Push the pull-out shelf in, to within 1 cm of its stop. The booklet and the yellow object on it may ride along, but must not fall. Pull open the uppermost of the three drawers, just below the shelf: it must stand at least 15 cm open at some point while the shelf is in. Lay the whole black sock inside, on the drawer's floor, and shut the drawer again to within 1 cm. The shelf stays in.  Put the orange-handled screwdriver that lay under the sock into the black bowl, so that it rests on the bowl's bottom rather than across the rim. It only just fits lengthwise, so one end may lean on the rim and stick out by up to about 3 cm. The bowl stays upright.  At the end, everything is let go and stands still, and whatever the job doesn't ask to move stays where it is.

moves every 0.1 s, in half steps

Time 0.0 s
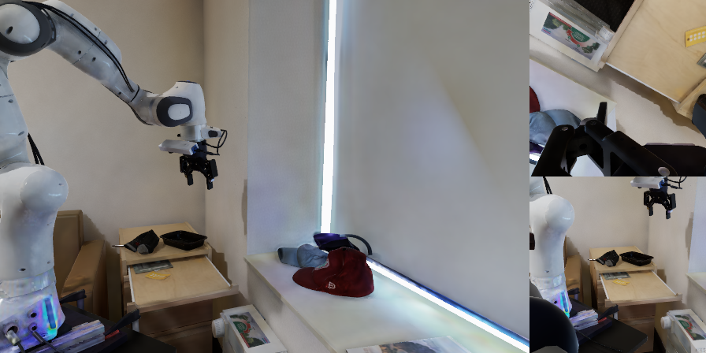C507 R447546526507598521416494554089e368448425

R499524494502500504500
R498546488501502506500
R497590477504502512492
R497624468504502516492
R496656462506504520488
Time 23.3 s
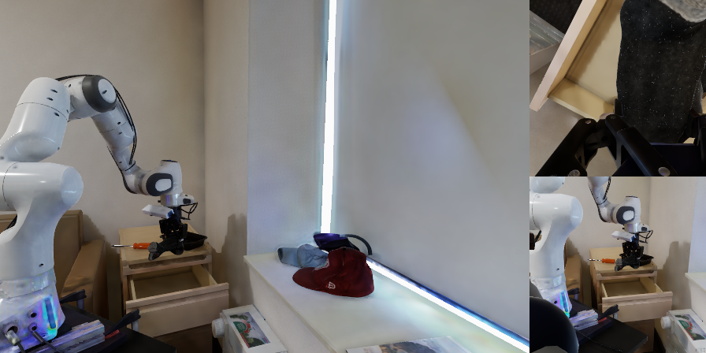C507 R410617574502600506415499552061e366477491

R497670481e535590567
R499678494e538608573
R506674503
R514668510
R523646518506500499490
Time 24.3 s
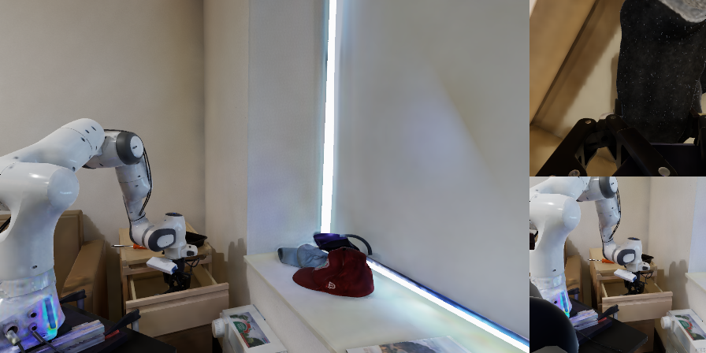C507 R413669573502600505415499553061e377513508

R524558521508498498529
R515534517506498499529
R509514513506496499529
R506502511506496499521
R503498505505496497512
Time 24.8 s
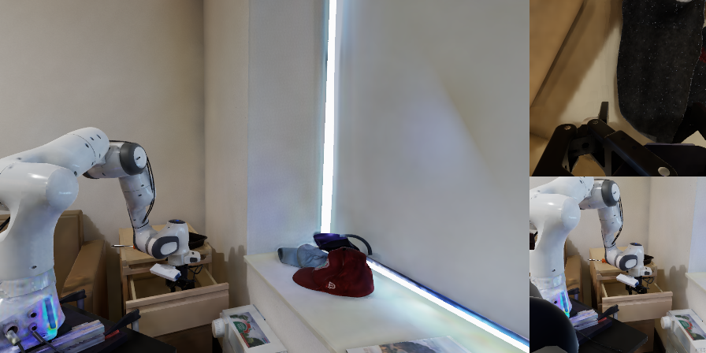C507 R416675575502600506415498552088e379521509

hold
hold
R502500495
R501500493
R499500494
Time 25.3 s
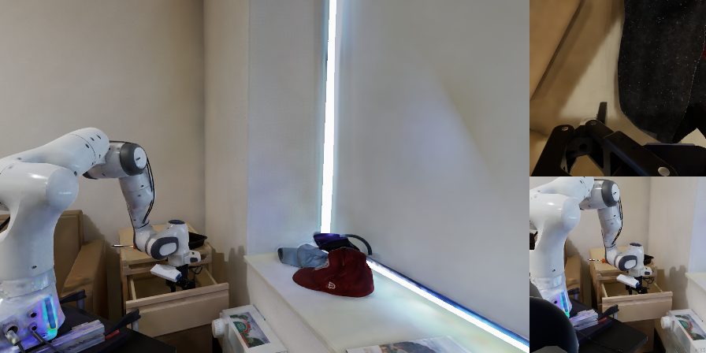C507 R416675576503600508414498551089e379521509

R499498494
R498496496
R499496498
R497468499
R497442499
R499390498
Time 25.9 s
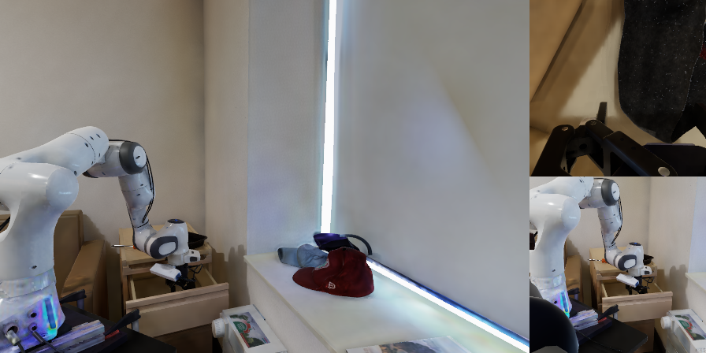C507 R416673576503600509414498551089e379518509

R500348496
R500316487
R495300473495502503500
R496320437496516513500e498330427
R499346403498530522500e521340415
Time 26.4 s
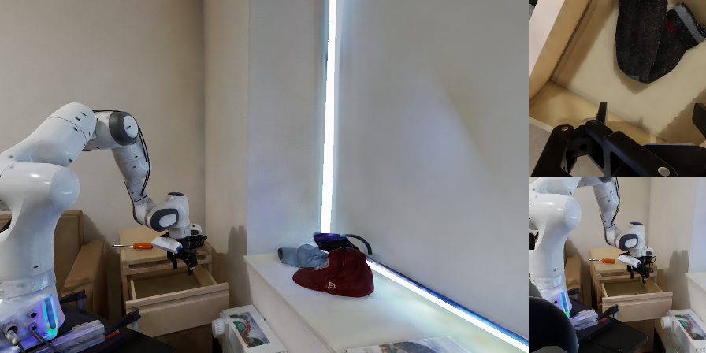C507 R418643577503599512415496553089e376496502

R506384368501546531500
R510408350502556538500
R505430367502550535500
R498442393504538529500
R489456436503522519500
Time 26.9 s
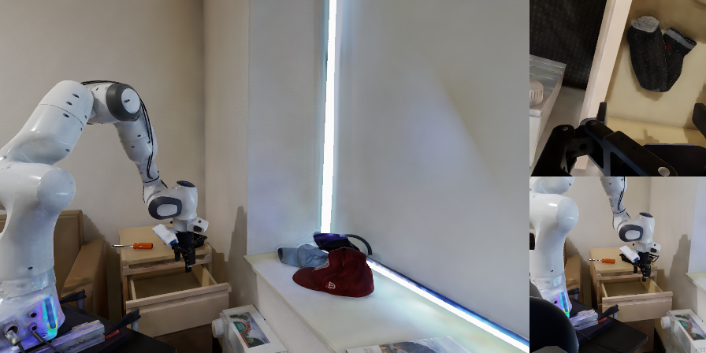C507 R423630556491598515437482575089e384478489

R481470467502510512500
R478480489500504509500
R481486499499502507500
R487488500499502507500
R491488500498502505500
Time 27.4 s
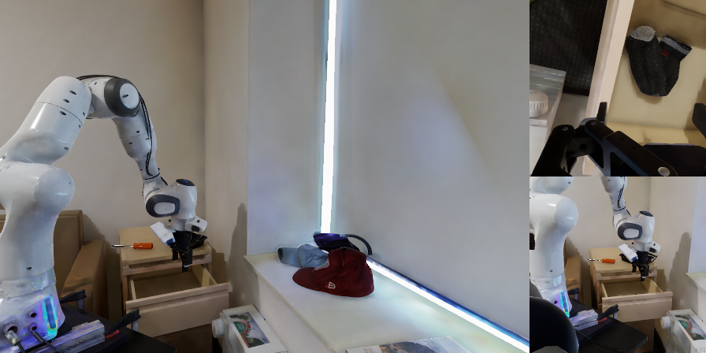C507 R421629553489598516439480577089e385475486

R494488501
R498490501
R501494497
R503500496
R504502495
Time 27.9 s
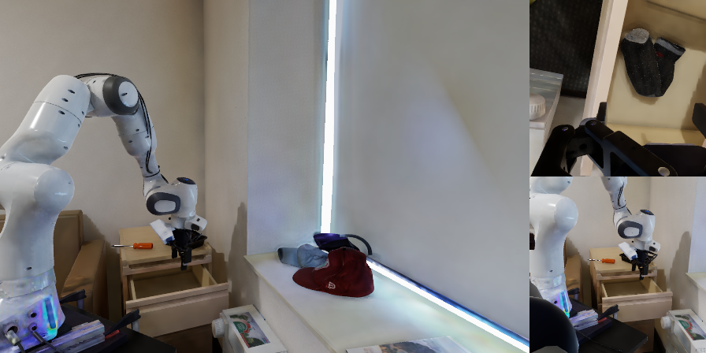C507 R420627553487598516440479577089e385473485

R504504495
R504502498
hold
hold
hold
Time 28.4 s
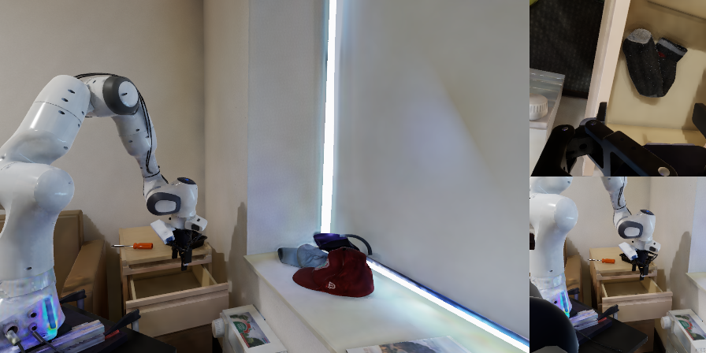C507 R420627553487598516440479577089e385473485

hold
R505514479505504502500
R508524460510508506500
R518544423519514510500
R530560394527520513500
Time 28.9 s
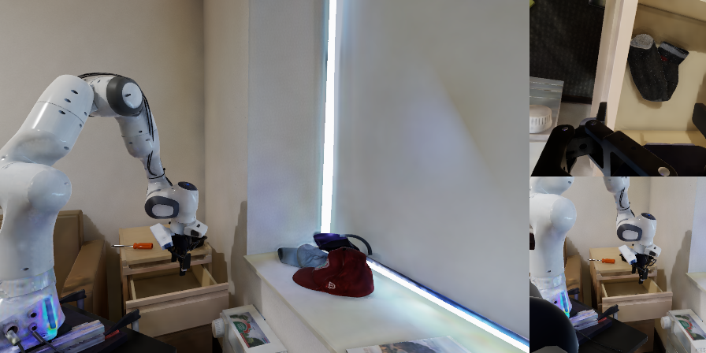C507 R420630546483596521446473579089e391474483

R536572375530522514500
R531560400523518509500
R532568397525518509500
R518602427525514509500
R506638443528512510500
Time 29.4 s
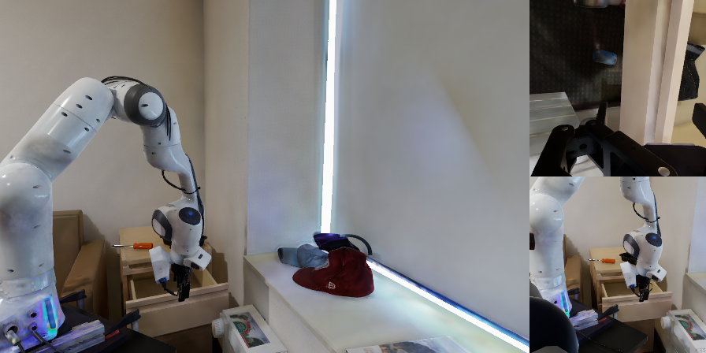C507 R426640526479590537458457580089e410478473

R495652482523508510500
R492654515520504508500
R486614550513502502500
R480574569505500497500
R478540575
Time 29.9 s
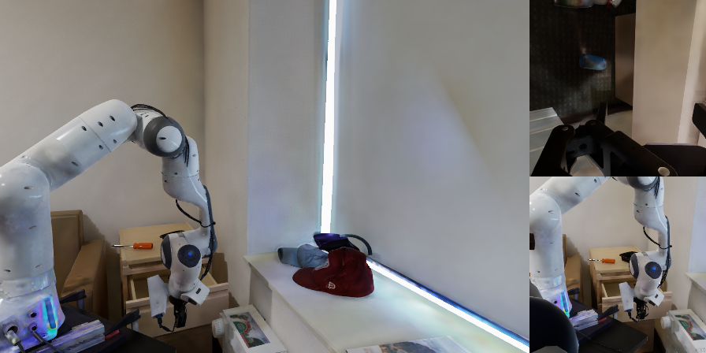C507 R424661525473583549465444575089e425497474

R476520571499500494500
R474514568497500495500
R473514561495502494500
R460516584496504497500
R447516611496506497500
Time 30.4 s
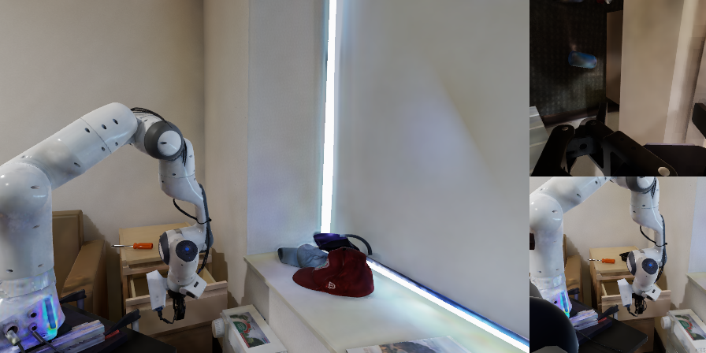C507 R419661538474583549462444574089e421500481

R433516636497506499500
R427516651497506499500
R424516657
R424516657
R428518648497506499500
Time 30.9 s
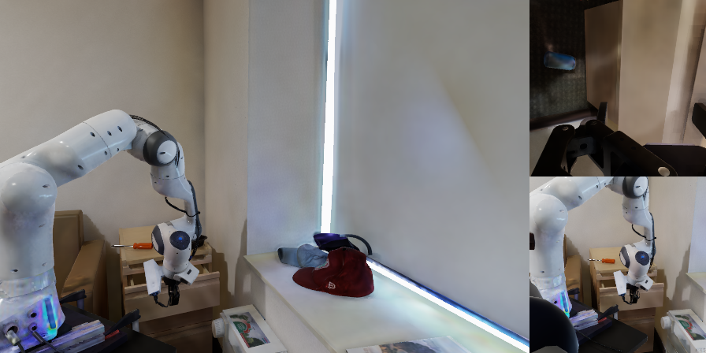C507 R408661560474583549462445574089e413504490

R432520639497506499500
R445522612
R458524587
R470524563
R478524550
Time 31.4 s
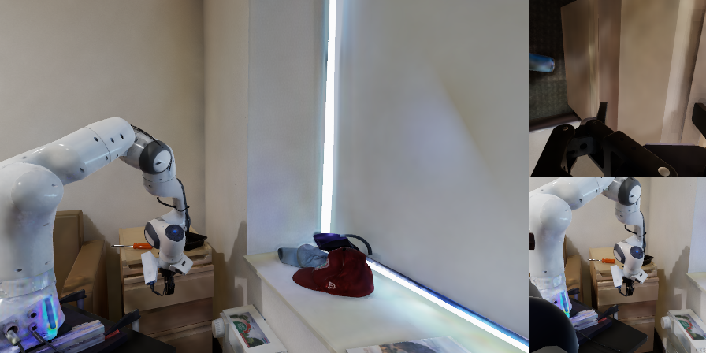C507 R398660580474583549462444574089e405510498

R481524541
R481522541496504497500
R483522532496504497500
R487520523496504497500
R490520514496506497500
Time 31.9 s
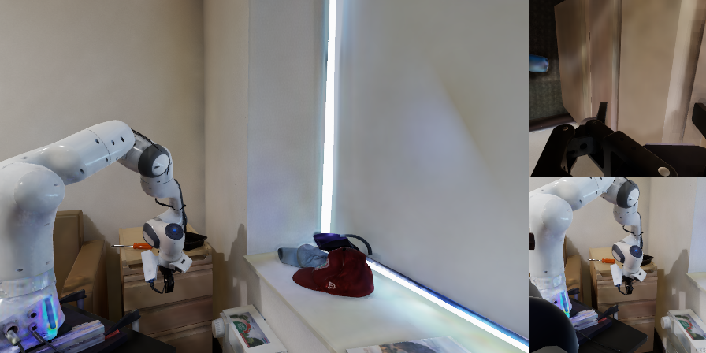C507 R396661585474583549462444574089e403513500

R493520508497504499500
R494520505
R494520505
R494516505
R494512505
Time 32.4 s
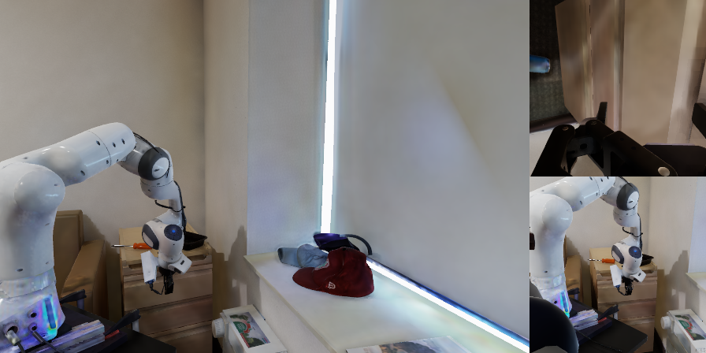C507 R396663586475584549463445575089e402515500

R496506505
R497500504
hold
R498496501
R498496501
R498496501
R498496501
R498496501
R498496501
R498496501
R498496501
R504480482
R510462463
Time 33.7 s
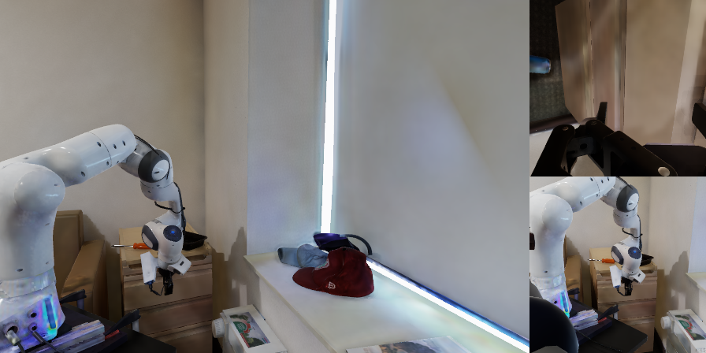C507 R396664586475584549464446575089e402516501

R510416445496500497500
R511376426491500496500
R502338422485500492500
R494324424479500490500
R490360429480500492500
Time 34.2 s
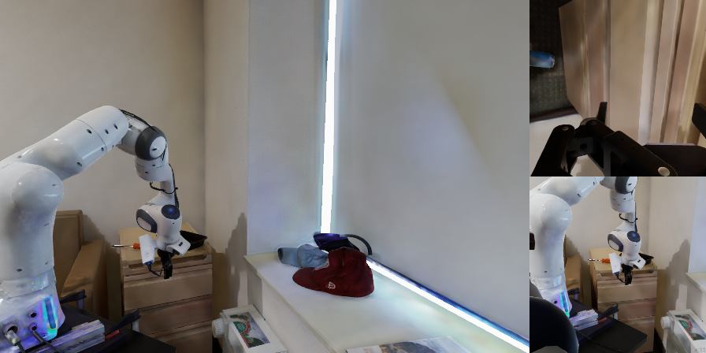C507 R395642584478586546462449577089e399497495

R482368426477500491500
R490410424478502493500
R490394424476502492500
R478396453474506498500
R479412464475510500500
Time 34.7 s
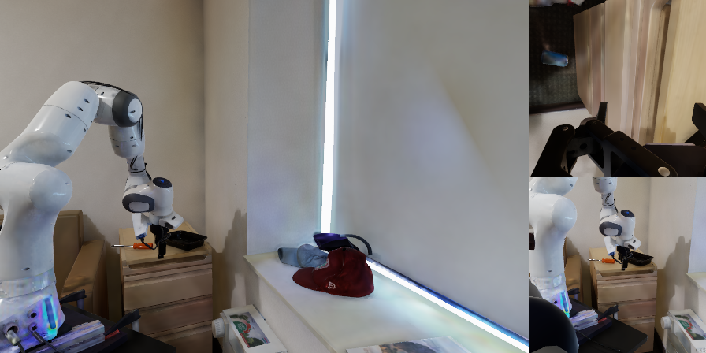C507 R390622582483591536459460582089e382478490

R462408488472516503500
R476440481475514504500
R465462516473522509490
R455480553469528514490
R443494590466534518485
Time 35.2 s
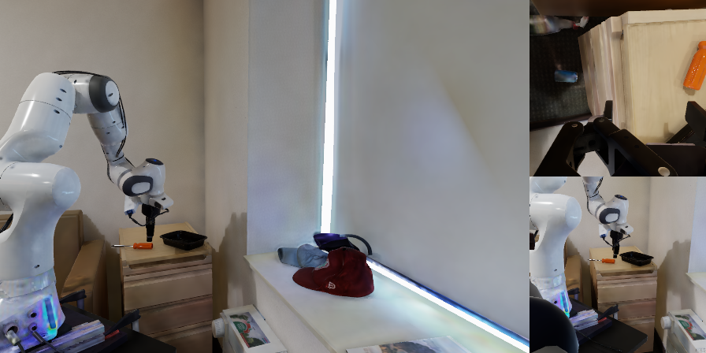C507 R379609588482595527468469589078e368471486

R438502620466536518494
R440514631465536516490
R448524633467534515495
R467530614472528510493
R485532593475524508500
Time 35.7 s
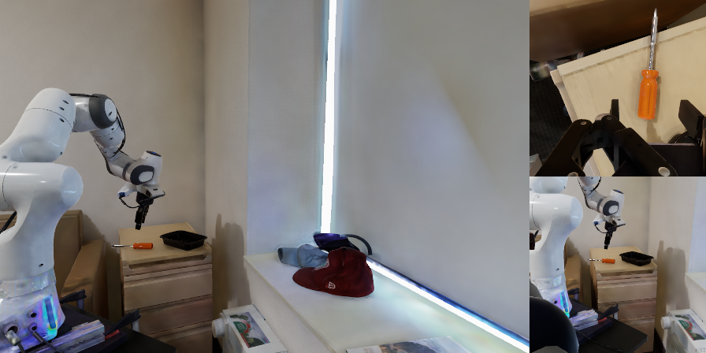C507 R359605612474596514491484598066e360486498

R509532556482516505500
R525528530488510502500
R532522510491504500500
R535516498491502500500
R534512491491502500500
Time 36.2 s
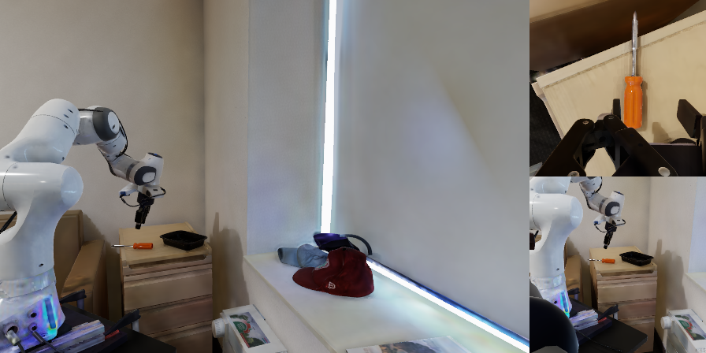C507 R356607619473596512496487599064e360494503

R533512490493502499500
R529512491496502500500
R519510493
R509506495
hold
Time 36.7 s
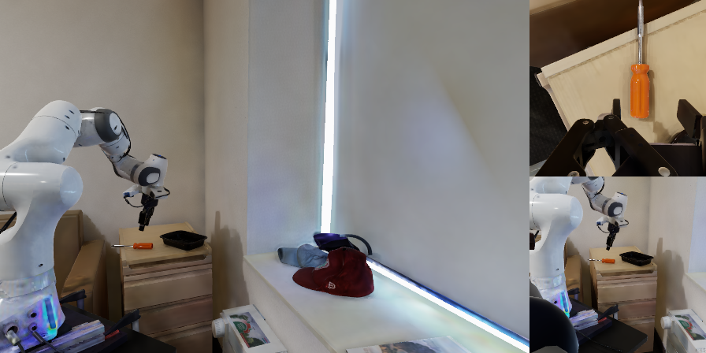C507 R361609618474596509498490599064e361496503

R496498500
R496498500
R496498500
R495500498
R495500498
R496500497
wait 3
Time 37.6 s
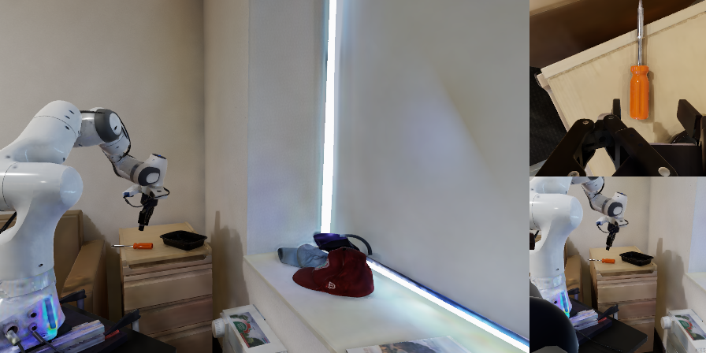C507 R361609618474596509497490599064e361496503

hold
R502522504
R502544508
R502580517
R501610529
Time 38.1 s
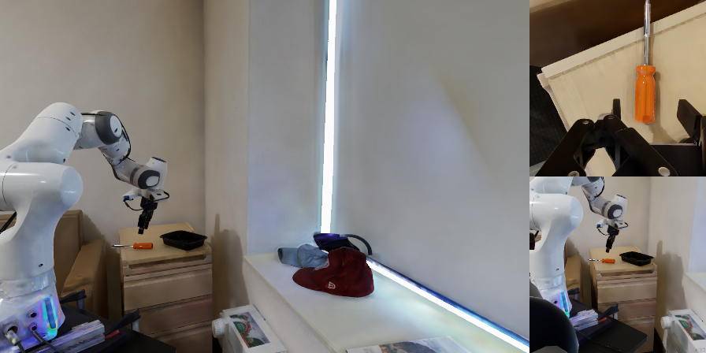C507 R360612617474596507496491600064e361498504

R493616535
R485612540
R485588537505504502500
R489566535505504502500
R496536531505506504460
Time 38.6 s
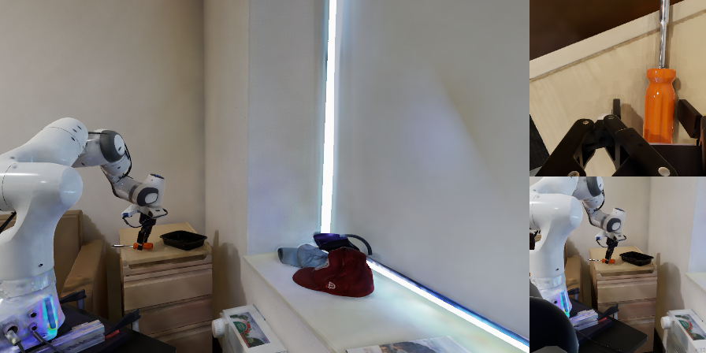C507 R358633618475597506495492600063e361512509

R500516530505506504460
R500502527505506504460
R499498523505506504460
R497502515503506505460
R496506513502506504468
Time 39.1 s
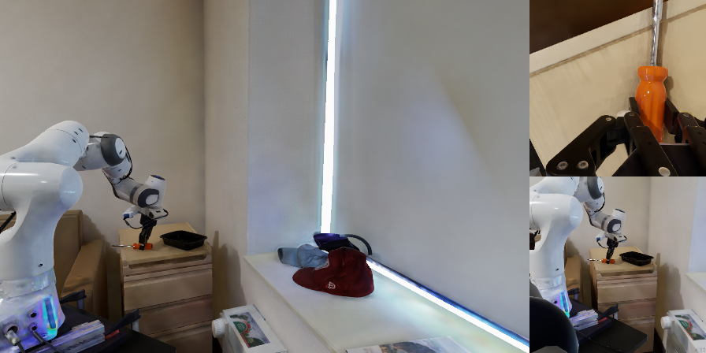C507 R359633620475596508495491599031e361515509

R497506511502506504469
R497506508501504502469
R498506505
R499506503
R500506500
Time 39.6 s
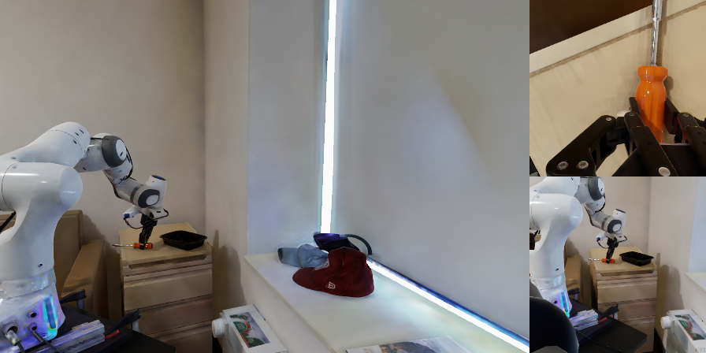C507 R358633622474596509497490599031e362516510

R501506497
R501484497
R501462497
R501422497
R501380497
R525360496500512500490
R550358492497524499490
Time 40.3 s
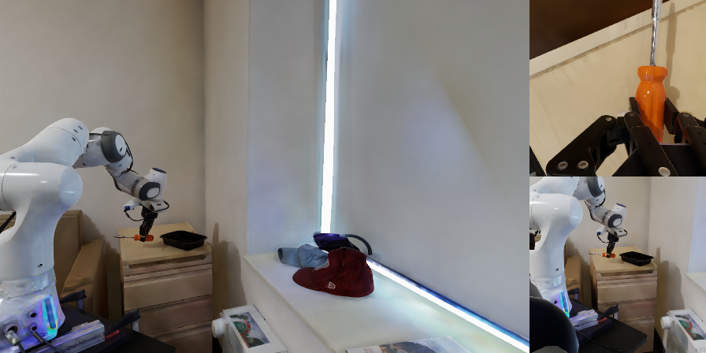C507 R359622626473596512501487599031e362511509

R589400490496544500490
R615444487496560502490
R633482492497570504490
R641500499499574503490
R641504506500576500490
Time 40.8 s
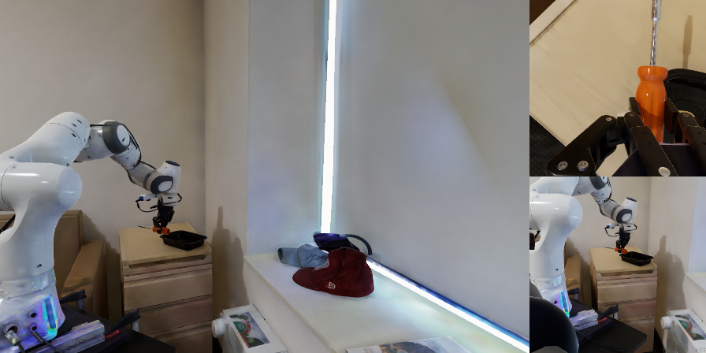C507 R379615628477595520535489593031e366506507

R638504514502578499490
R633504521502576499490
R628504526504574500490
R607500528504560500490
R588496526506548499490
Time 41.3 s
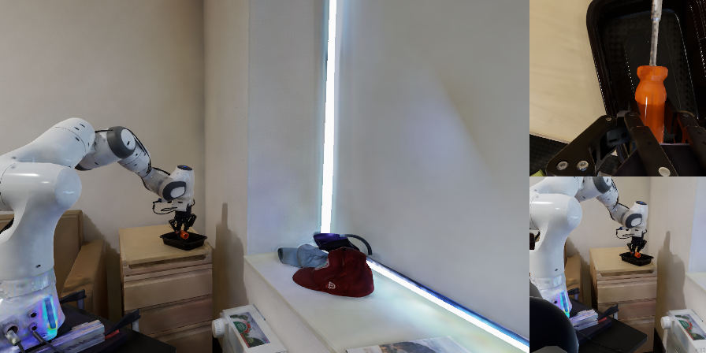C507 R405620630488595529576490564031e371511509

R555488523505530497490
R530482518504516498490
R513478516503506496490
R509476513
R510478511
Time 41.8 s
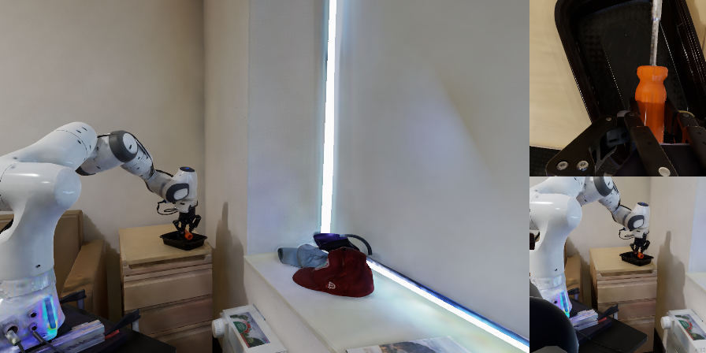C507 R409621631491595531581490557031e373515509

R510478506
R509482504
R504488500
R499494498
R495496496
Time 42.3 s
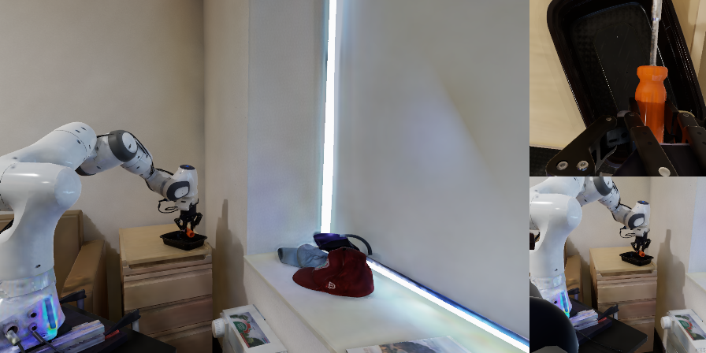C507 R411618633493595532581487557031e372514509

R497498495
R497498495
R499498494
R499498494
R499500494
R499500494
R500498496
R498498496
R498496496
R499496498
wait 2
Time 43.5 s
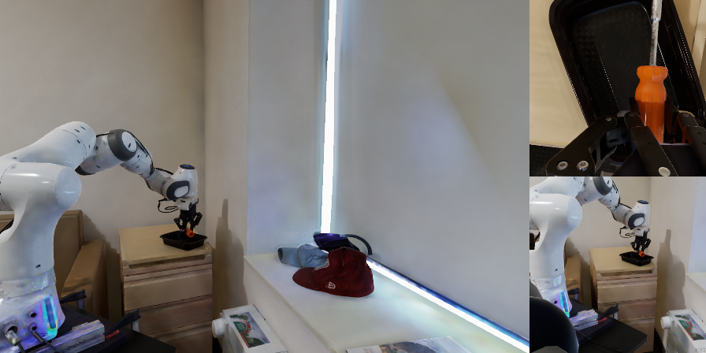C507 R411618632493595531582488557031e372514509

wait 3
R498522501
R498544501
R499560503
R502572508
R505572513
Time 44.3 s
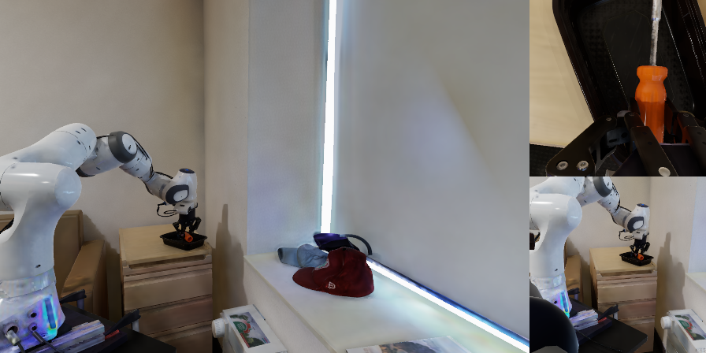C507 R409623630492595529582490557031e372516509

R507568521508498498490
R509548527508498498490
R510530528508496498490
R513516529508496498524
R510508528508498498524
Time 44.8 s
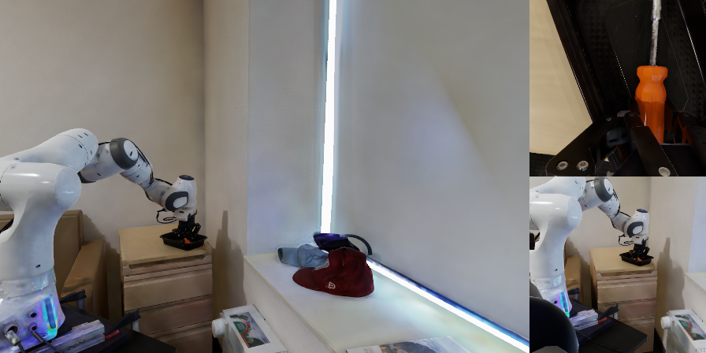C507 R409631629492596528582490557034e372521510

R509508527508498498524
R509510522508498498517
R508512520506498499507
R507510517506498499500
R503504514
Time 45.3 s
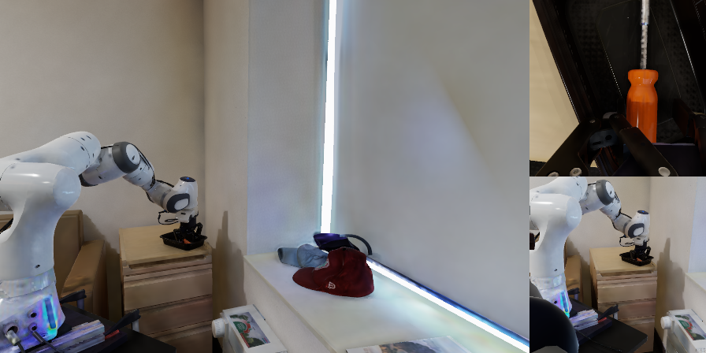C507 R411632631492595531582488557055e374524510

R498498510
R496494505
R496494500
R498496496
R500498496
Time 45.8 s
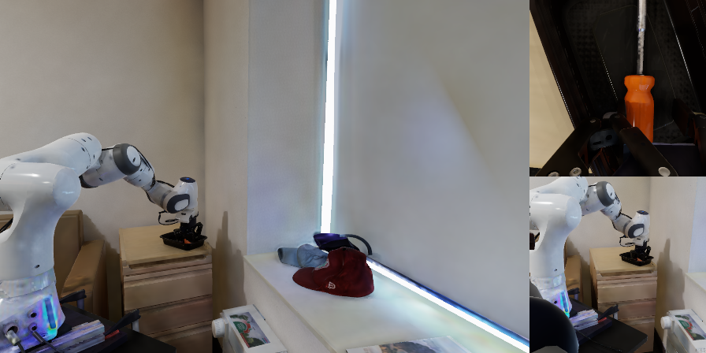C507 R410632633492594532581487557055e374524510

R501476488
R503454480
R504420464497500499505
R504394446496500500505
R501374423496500500524
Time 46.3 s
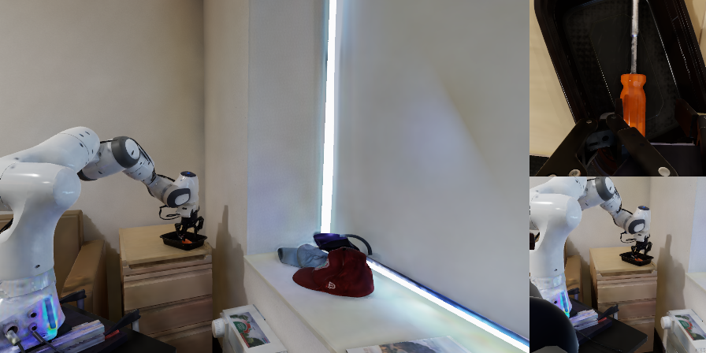C507 R412623633492594534581486557061e374517509

R497364403494500501520
R492382398494502501527
R488404398492502502518
R487444414492502502508
R490474433494502501500
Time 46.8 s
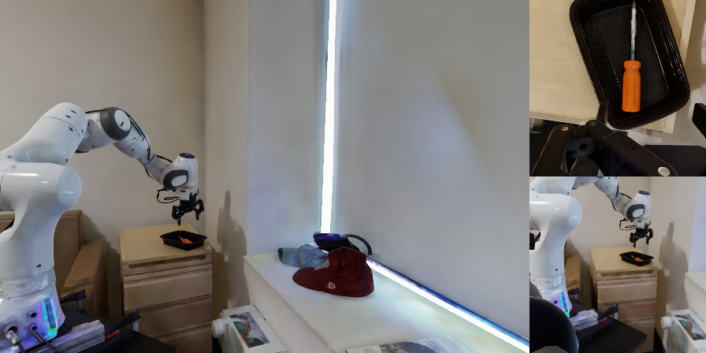C507 R412603624492594534581486558089e370496504

R493494447494502501500
R498502461
R499500469
R498496474
R498494479
